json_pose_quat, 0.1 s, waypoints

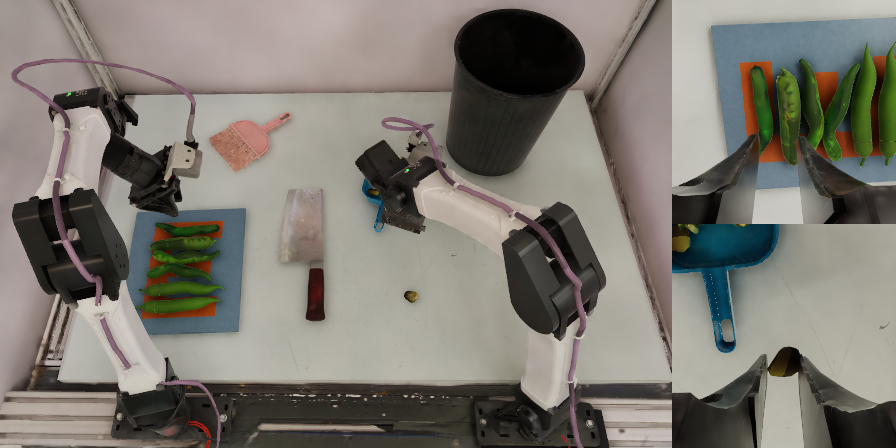R 357 -101 86, 51 -20 -84, -36 -93 1, 21. L 352 323 149, -1 -57 -82, -100 0 1, 26. Camera -174 6 968, 51 3 -86, 2 -100 -2
{"right": {"position": [0.357, -0.101, 0.086], "rotation": [0.057, 0.943, -0.172, 0.279], "gripper": 0.021}, "left": {"position": [0.352, 0.323, 0.149], "rotation": [0.216, 0.677, -0.671, 0.209], "gripper": 0.026}}

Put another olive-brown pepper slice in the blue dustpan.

{"right": {"position": [0.392, -0.099, 0.099], "rotation": [0.049, 0.934, -0.158, 0.316], "gripper": 0.011}, "left": {"position": [0.351, 0.323, 0.148], "rotation": [0.218, 0.677, -0.671, 0.210]}}
